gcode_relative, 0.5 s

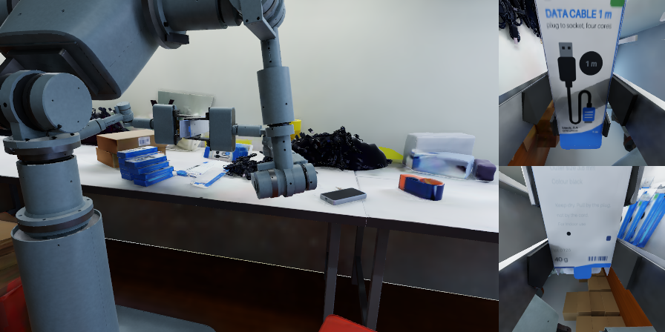R 355 -30 224, 0 100 0, -1 0 -100, 62. L 414 -32 224, 0 -100 -1, -1 -1 100, 62. Camera -647 -542 382, 93 26 -26, 27 -96 0

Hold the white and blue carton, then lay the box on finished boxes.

T1 G91 G1 X0.1 Y0.0 Z0.3 A0.0 B0.0 C0.0 S76.6
T2 G91 G1 X0.0 Y0.0 Z0.0 A0.0 B0.0 C0.0 S48.1
